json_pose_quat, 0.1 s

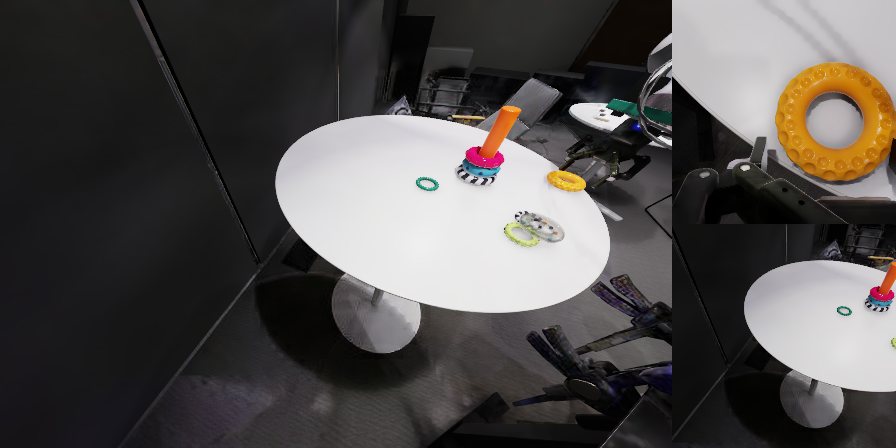R 517 -352 18, 5 50 -86, 99 -16 -4, 88. Camera 348 501 364, 62 -30 -73, -43 -90 1
{"arm": {"position": [0.517, -0.352, 0.018], "rotation": [0.183, -0.738, -0.621, -0.189], "gripper": 0.088}}

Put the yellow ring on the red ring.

{"arm": {"position": [0.525, -0.348, 0.010], "rotation": [0.166, -0.744, -0.616, -0.201]}}
